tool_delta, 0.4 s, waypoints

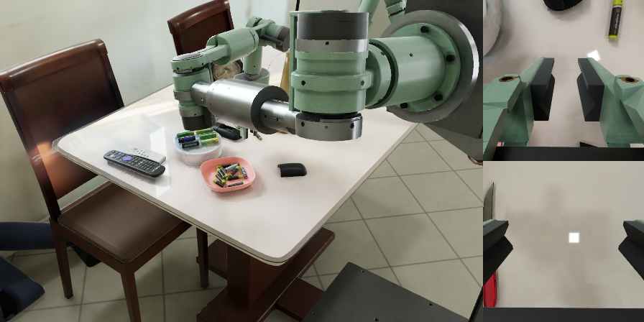R 319 660 1484, -22 96 15, 59 1 80, 75. L 24 711 1218, -2 98 21, 87 -8 49, 19. Camera 777, 0 55 83, 100 0 0

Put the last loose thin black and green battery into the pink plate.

L540557522501508511501
